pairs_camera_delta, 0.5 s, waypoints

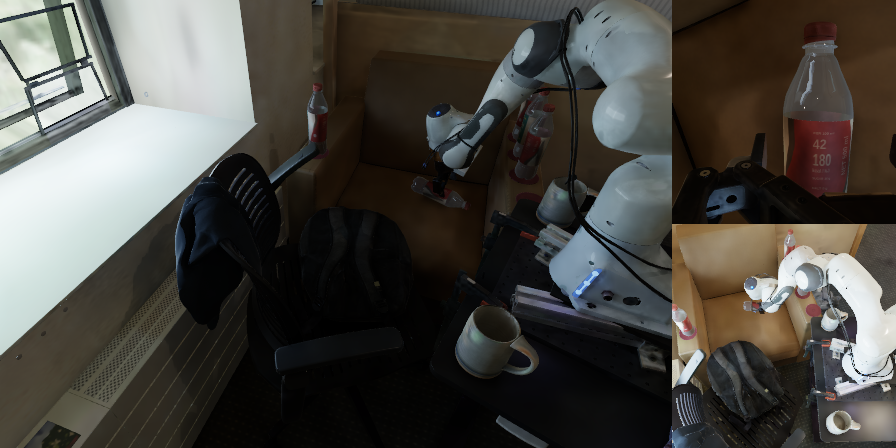R 408 -131 1407, 29 61 74, -58 73 -37, 88. Camera 588, 1 -76 -65

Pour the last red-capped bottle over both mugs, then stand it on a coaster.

position x=+8 y=+30 z=+48 rotation rx=+0.0 ry=-0.3 rz=+0.5
